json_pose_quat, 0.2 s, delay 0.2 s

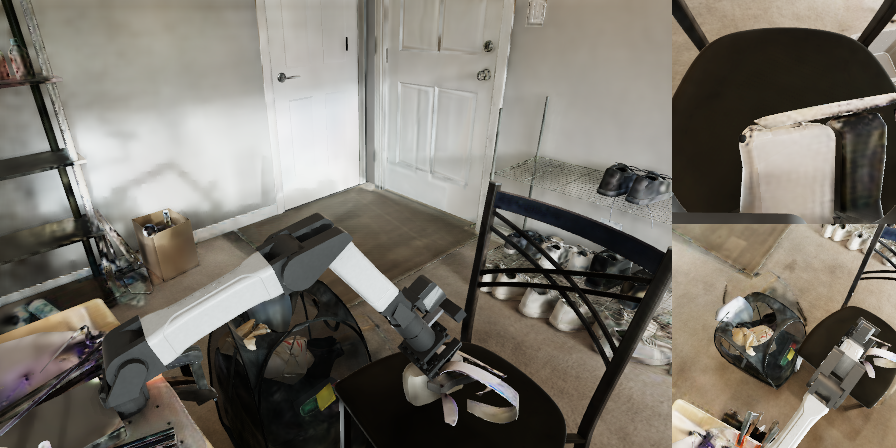R 556 -130 -175, 54 -18 -82, -25 -97 5, 60. Camera -71 -559 564, 59 68 -44, 74 -67 -4
{"arm": {"position": [0.556, -0.130, -0.175], "rotation": [0.061, 0.948, -0.113, 0.291], "gripper": 0.060}}

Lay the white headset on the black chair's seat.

{"arm": {"position": [0.552, -0.115, -0.192], "rotation": [0.034, 0.954, -0.097, 0.283], "gripper": 0.020}}
